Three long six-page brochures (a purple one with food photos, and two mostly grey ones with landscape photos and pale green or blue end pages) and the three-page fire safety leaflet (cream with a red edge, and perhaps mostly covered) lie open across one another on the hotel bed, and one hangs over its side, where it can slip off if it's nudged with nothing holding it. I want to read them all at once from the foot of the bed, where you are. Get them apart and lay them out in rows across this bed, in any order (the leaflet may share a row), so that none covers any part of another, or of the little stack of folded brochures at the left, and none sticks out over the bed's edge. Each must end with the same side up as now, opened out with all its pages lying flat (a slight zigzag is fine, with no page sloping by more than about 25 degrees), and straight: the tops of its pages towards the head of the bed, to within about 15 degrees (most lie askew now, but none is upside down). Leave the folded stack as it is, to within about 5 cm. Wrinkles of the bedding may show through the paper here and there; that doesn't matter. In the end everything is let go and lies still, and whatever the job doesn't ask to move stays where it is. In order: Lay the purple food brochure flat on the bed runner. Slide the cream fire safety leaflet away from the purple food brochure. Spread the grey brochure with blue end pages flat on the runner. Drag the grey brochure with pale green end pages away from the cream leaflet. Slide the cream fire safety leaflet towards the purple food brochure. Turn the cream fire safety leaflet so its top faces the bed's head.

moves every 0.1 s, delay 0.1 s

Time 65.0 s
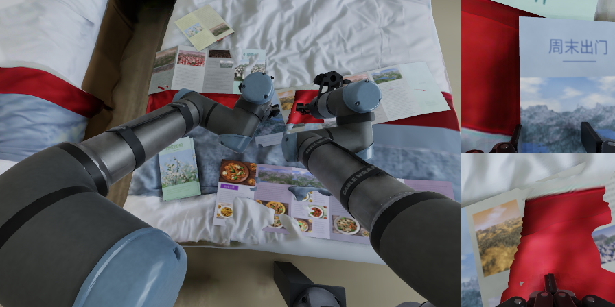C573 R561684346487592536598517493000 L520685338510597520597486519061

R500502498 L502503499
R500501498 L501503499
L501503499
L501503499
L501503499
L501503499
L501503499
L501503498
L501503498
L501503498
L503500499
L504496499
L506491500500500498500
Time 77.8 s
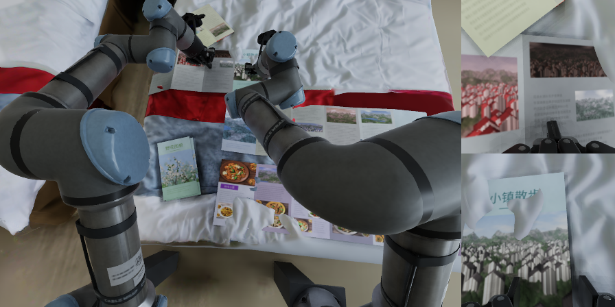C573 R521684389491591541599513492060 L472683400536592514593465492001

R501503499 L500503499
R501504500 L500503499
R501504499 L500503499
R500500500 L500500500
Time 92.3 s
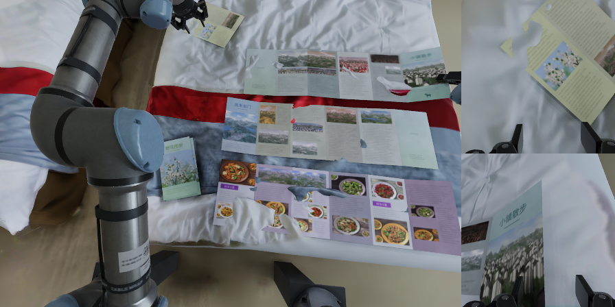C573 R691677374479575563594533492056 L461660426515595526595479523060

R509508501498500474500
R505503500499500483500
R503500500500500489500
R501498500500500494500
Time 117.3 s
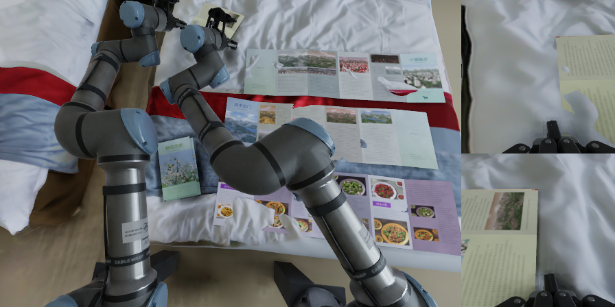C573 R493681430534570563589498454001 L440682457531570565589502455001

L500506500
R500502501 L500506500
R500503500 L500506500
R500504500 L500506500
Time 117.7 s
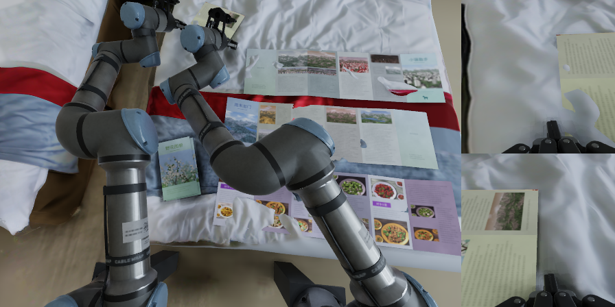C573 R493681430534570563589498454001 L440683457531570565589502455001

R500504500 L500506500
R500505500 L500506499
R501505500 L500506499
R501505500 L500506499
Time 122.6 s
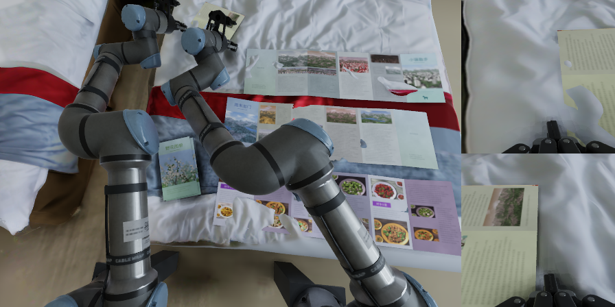C573 R493683430534570563589499454001 L440685457531570564589502455001

L501497500
L502497499
R498501501 L502497499
R498501501 L502499499
R498501501 L503500499
R498500501 L502501499
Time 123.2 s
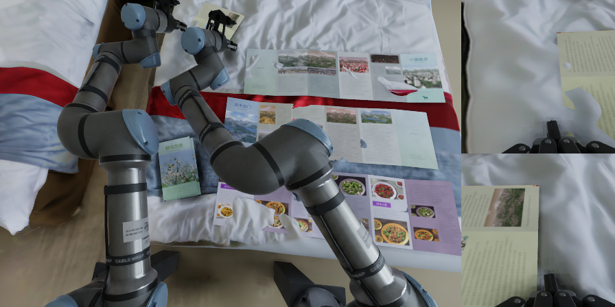C573 R492683430534570563589499454001 L440684457531570565589502455001

R498500501 L502501499
R498500500 L502501499
R498500500 L502501499
R498500500 L502501499
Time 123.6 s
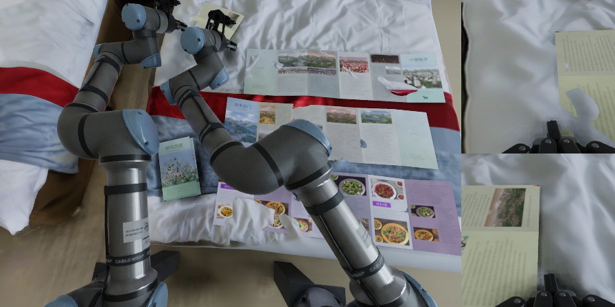C573 R492683431534570563589499454001 L441684457531570565589502455001

R498500501 L502500499
R498500501
R498500501 L502500499
R500500500 L500500500
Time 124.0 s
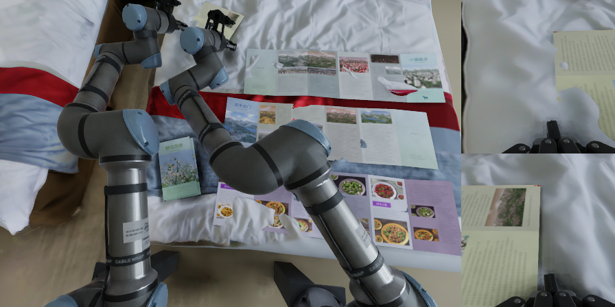C573 R491684431534570563589499454001 L441684457531570565589502455001

hold
hold
hold
R501498500 L499498500
R501497500 L499497500
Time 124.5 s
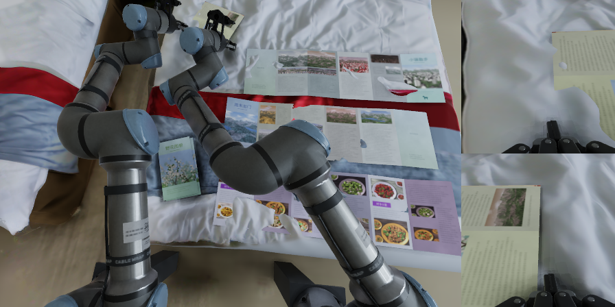C573 R491684431534569564589499454001 L442684456531570565589502455001

R501492500500500500514 L499492501500500499514
R501488499500500501505 L499488501500500499506
R499486500501500504514 L501487500498500496516
R496484502502501507514 L503487499497501493516
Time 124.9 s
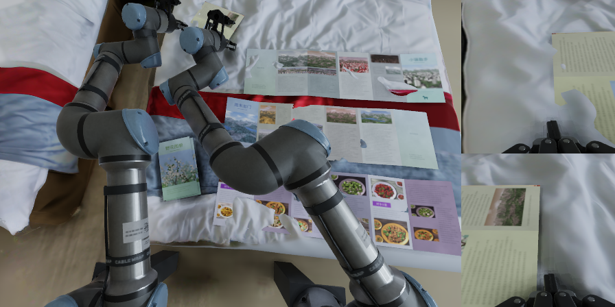C573 R491683431534570563589499454007 L441683456531570564589502455005

R493485503504501512514 L506490498495501489523
R490487505505501515520 L508493497494502486521
R489490505505501517524 L510495497493502484532
R488491506505501518522 L511500496493502483528
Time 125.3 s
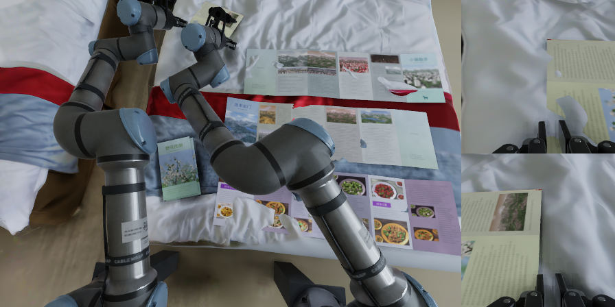C573 R490681431529571565588507454020 L443680456537569562589493454021

R489495505505501515517 L510505496493502485525
R491498505504501513515 L509508496494502488519
R493502504503501509506 L506511497496501492511
R496505503502501506505 L504514498497501495506
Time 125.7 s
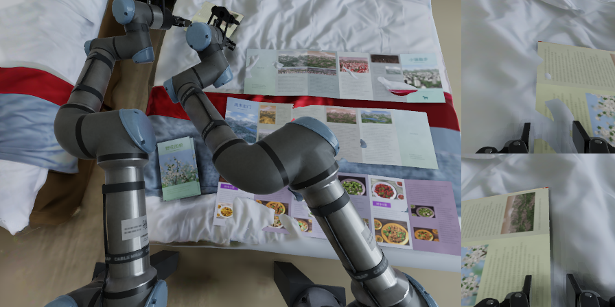C573 R487680432520571567586520453039 L445680455547567557586480453047

R498506502501501504500 L502513499499500497500
R499508501 L501512499
R500506501 L500509499
R500503501 L500506500
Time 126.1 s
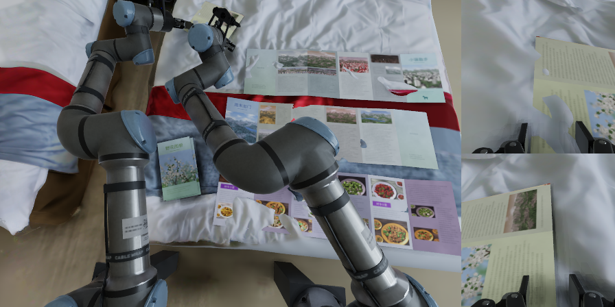C573 R486681432518571568585524453042 L446682455549566556585476453051

L500506499
L500505499
L500505499
L500504499
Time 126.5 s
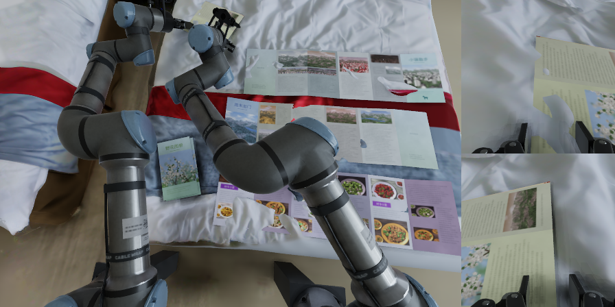C573 R486682433517572568585524453042 L446683455549566557585476453051

L500503500
L499502500
hold
hold
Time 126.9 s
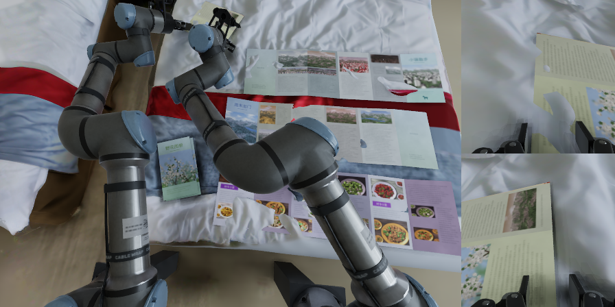C573 R486682433517571568585524453042 L446684455549566556585476453051

L500498500
L500498500
L500498500
L500498500
hold
hold
L500498501
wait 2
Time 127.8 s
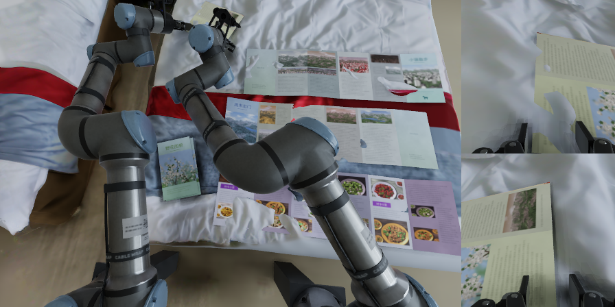C573 R486682433517571568585524453042 L446684455549566556585476453051

hold
hold
hold
L500502499
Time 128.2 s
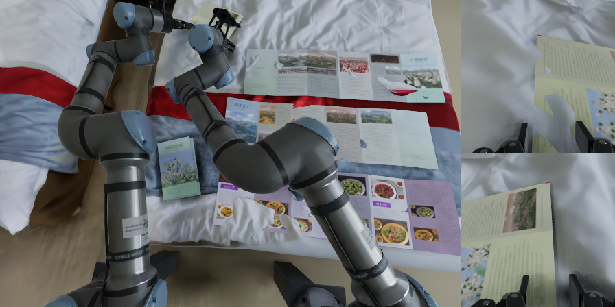C573 R486682433517571568585524453042 L446683455549566556585476453051

L500503499
L500503499
L500503499
L500502499
hold
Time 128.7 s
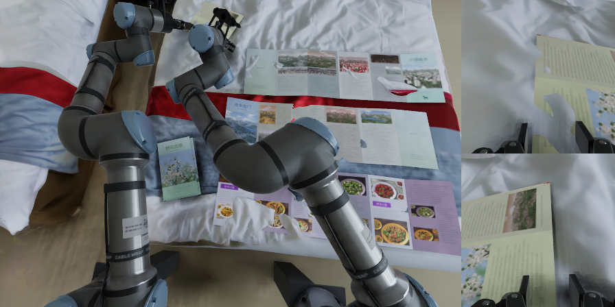C573 R486682433517571568585524453042 L446683455549566556585476453051

hold
hold
hold
L500498501
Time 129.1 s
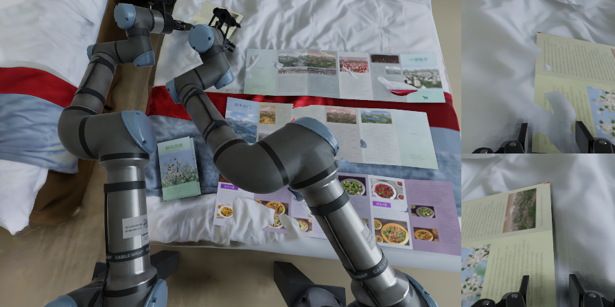C573 R486682433517571568585524453042 L446684455549566556585476453051

L500498501
R499500501 L501498501
R498501501 L501498500
R496501502
R496501502
R495502502
R496501502
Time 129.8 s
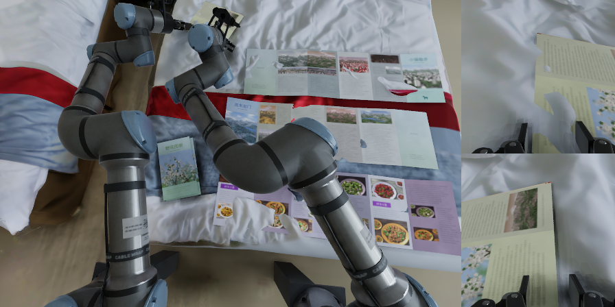C573 R486682433517571568585524453042 L446684455549566556585476453051

R496501502 L501499500
R496501502 L501499500
R496501502 L501500500
R496501502 L502500499
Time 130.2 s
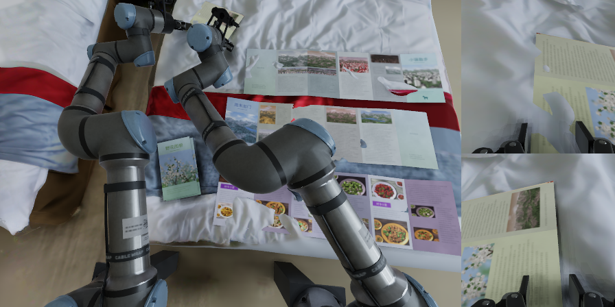C573 R485682434517571568585524453042 L446684455549566556585476453051

R496501502
R496501502 L502500499
R496501502 L502500499
R496501502 L502500499
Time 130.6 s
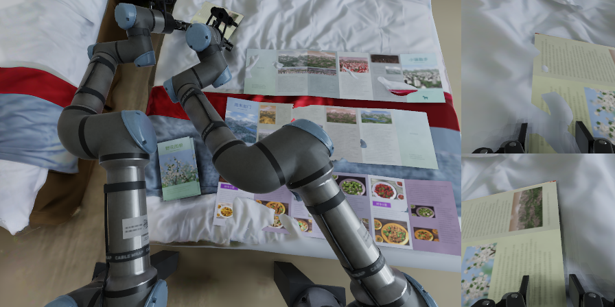C573 R484682434517571568585524453042 L447684454549566556585476453051

R496501502 L502500499
R497501501
R498501501
hold
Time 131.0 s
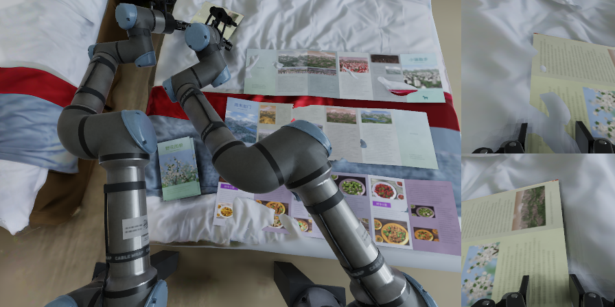C573 R483682434517571568585524453042 L447684454549566556585476453051

hold
hold
hold
hold
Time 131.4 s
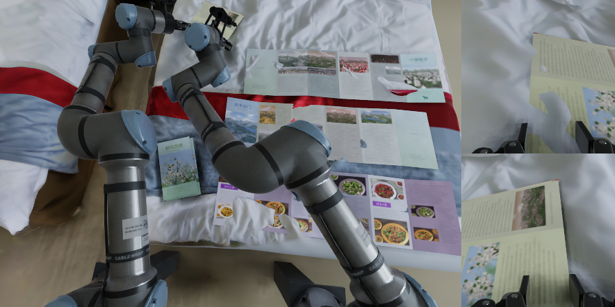C573 R483682435517571568585524453042 L447683454549566556585476453051

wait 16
L500501500
hold
hold
hold
hold
hold
hold
hold
hold
R500497500 L499498500
R500495500 L499496500
R500493500 L499493500
R500490500 L499491500
R500488500 L499488500
R500487500 L500486500
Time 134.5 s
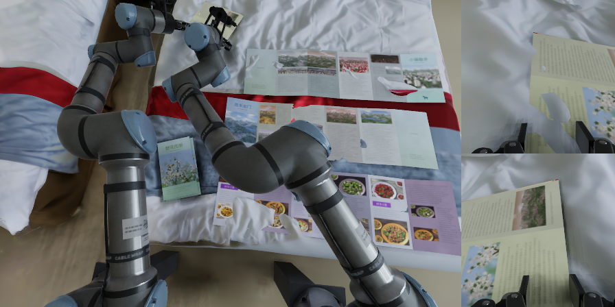C573 R483682435517572568585524453042 L447683454550566556585476453051

R500490500 L500489500
R500492500 L500491501
R500494500 L500493501
R500496500 L500495501
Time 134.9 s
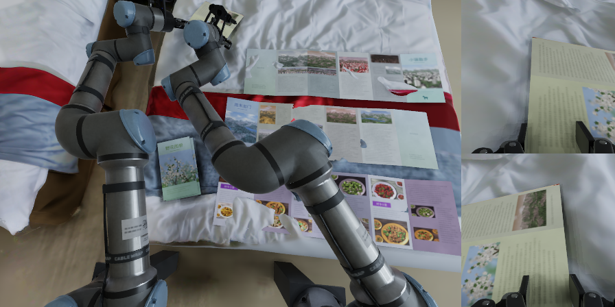C573 R483680434517572568585524453043 L447681454550566556585476454051

R500497500 L500495501
L500495501
L500496500
L500496500
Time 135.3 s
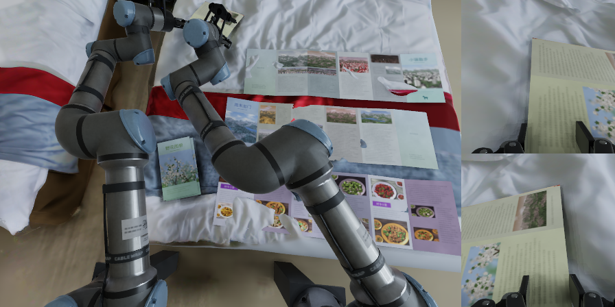C573 R483679434517572568585524453043 L447681454550566556585476454051

L500497500
hold
hold
hold
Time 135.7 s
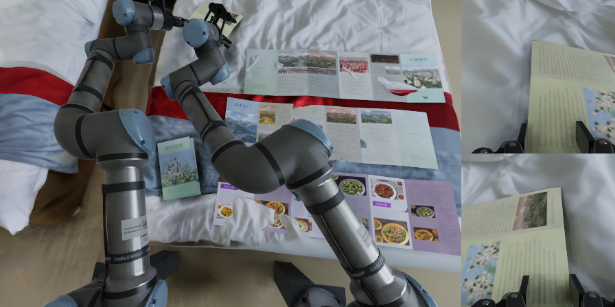C573 R483679434517571568585524453043 L447680454549566556585476453051

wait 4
R500501496 L499501496
R500501492 L499501492
R499500486 L498500486
R498497482 L497498482
R497497480 L497498480
